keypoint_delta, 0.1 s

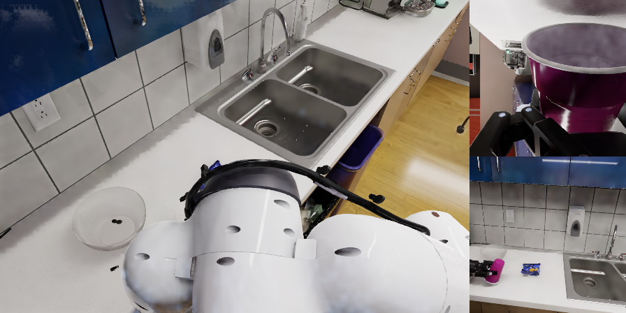R -59 800 509, 41 20 89, -91 8 40, 73. Camera 881, 0 72 70, 100 0 0

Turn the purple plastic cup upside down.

R500500500504500499496500502
